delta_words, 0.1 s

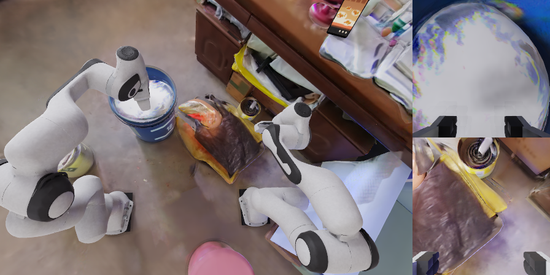R 443 914 314, 0 100 1, 100 0 2, 78. L -188 853 447, 0 100 -1, 29 -1 -96, 42. Camera 1200, 12 95 28, 99 -12 0

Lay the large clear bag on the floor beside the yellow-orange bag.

L right 1 down 31 tipaway 0 open 2
